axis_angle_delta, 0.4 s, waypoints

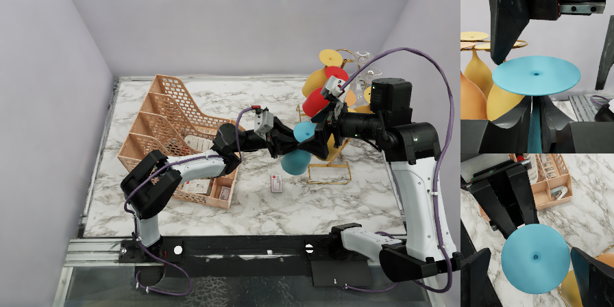R 226 -160 376, 44 78 -45, 87 -50 -1, 87. L 230 -156 326, -7 -93 36, -100 8 2, 11. Camera -167 46 973, 48 0 -88, -1 -100 0

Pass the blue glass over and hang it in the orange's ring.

right position: 0.4 -0.3 -0.4; rotation: 0.00 -0.02 -1.00 2.1; gripper: 8.7
left position: 0.0 0.0 0.0; rotation: -0.52 0.16 0.84 0.1; gripper: 0.0
